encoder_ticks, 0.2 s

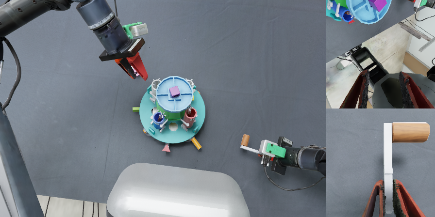R joints 9 103 -50 -13 -39 -29, 302 -286 69, 15 54 -83, 97 -22 4, 8. L joints -55 151 -98 -53 88 -40, 406 109 381, -48 -51 -72, -10 -78 62, 31. Camera 159 23 1027, 26 3 -96, 10 -99 0
2156,3219,1475,1896,1607,1723,8,1423,3763,939,1447,3046,1593,31

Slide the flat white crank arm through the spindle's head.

2170,3225,1479,1913,1615,1703,0,1416,3790,930,1451,3035,1555,32
